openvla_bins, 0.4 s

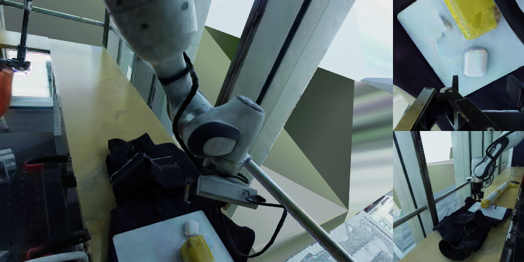R 13 226 627, -30 83 47, -95 -26 -15, 64. Camera 608, 29 -83 -48

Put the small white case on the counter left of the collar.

119 148 143 126 133 131 185
